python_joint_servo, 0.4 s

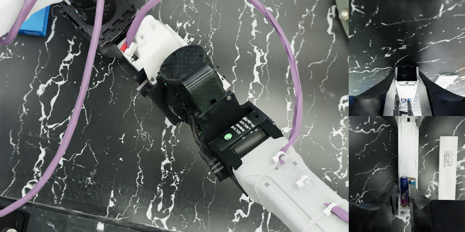R joints 49 104 57 1 -6 -5, 283 41 44, 39 60 -70, 84 -54 1, 19. L joints -21 123 89 -58 7 -77, 340 121 15, -7 -10 -99, 84 -54 0, 28. Camera 143 -9 767, 13 3 -99, 22 -98 0
right.servo_j([0.857, 1.809, 1.003, 0.024, -0.101, -0.091])
right.gripper.move(0.019)
left.servo_j([-0.361, 2.140, 1.550, -1.018, 0.114, -1.339])
left.gripper.move(0.028)

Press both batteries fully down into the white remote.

right.servo_j([0.860, 1.856, 1.122, -0.046, -0.099, -0.089])
right.gripper.move(0.017)
left.servo_j([-0.362, 2.167, 1.530, -1.004, 0.080, -1.341])
left.gripper.move(0.018)
